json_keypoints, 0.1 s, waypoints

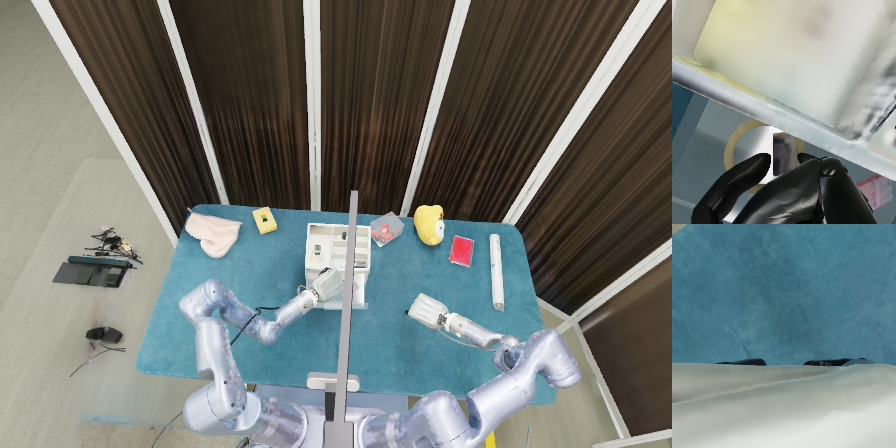R 361 -249 150, 0 0 -100, 45 89 0, 30, tips -5 97 110, -20 125 137, -23 80 86, -37 79 75, -49 78 59. L 452 57 151, 24 -1 -97, 50 -86 13, 20, tips 22 94 106, 45 116 132, 40 80 83, 47 80 63, 64 78 56. Camera -137 0 1352, 57 4 -82, 9 -100 2
{"right": {"points": [360.8, -249.0, 270.5, 349.6, -270.7, 150.4, 371.9, -226.3, 150.6], "thumb": [-5.2, 97.3, 110.1], "index": [-20.5, 124.6, 136.8], "middle": [-22.8, 80.4, 85.8], "ring": [-37.3, 78.6, 74.6], "little": [-48.7, 78.1, 59.2]}, "left": {"points": [422.3, 58.2, 267.3, 461.4, 39.9, 153.6, 441.7, 74.0, 148.3], "thumb": [21.7, 93.7, 105.7], "index": [44.7, 116.1, 132.0], "middle": [40.0, 79.9, 82.7], "ring": [47.4, 79.7, 62.6], "little": [64.3, 78.1, 55.5]}}

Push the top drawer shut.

{"right": {"points": [360.8, -248.9, 270.4, 348.3, -273.3, 150.2, 373.4, -223.0, 150.6], "thumb": [-5.0, 97.5, 109.8], "index": [-20.5, 124.0, 136.6], "little": [-48.8, 78.1, 59.3]}, "left": {"points": [418.4, 59.1, 274.4, 459.1, 38.1, 161.1, 436.6, 77.2, 154.9], "thumb": [21.2, 94.0, 104.7], "index": [44.6, 115.7, 131.8]}}
